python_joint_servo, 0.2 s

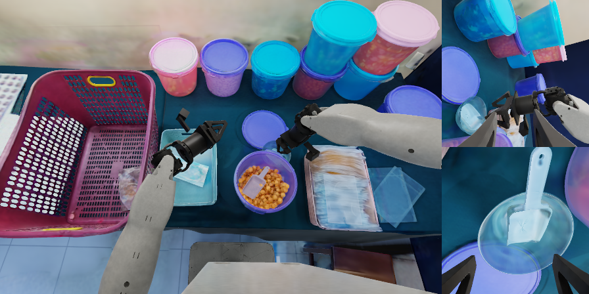R joints -60 -44 101 80 93 53 3, 528 -191 102, -7 16 -98, -57 80 17, 71. L joints -14 14 -9 -112 80 37 -8, 504 65 305, 69 -68 -25, -8 -41 91, 34. Torso joints -88. Base. Head 0 66. Camera 166 61 896, 41 1 -91, 1 -100 0
right.servo_j([-1.051, -0.766, 1.759, 1.402, 1.623, 0.920, 0.058])
right.gripper.move(0.071)
left.servo_j([-0.242, 0.239, -0.161, -1.963, 1.402, 0.638, -0.137])
left.gripper.move(0.034)
torso.move(-0.088)
base.move(0.000, 0.000, 0.000)
head.move(0.000, 1.156)

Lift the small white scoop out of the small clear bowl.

right.servo_j([-1.034, -0.732, 1.785, 1.366, 1.649, 0.914, 0.029])
right.gripper.move(0.072)
left.gripper.move(0.035)
head.move(0.000, 1.158)
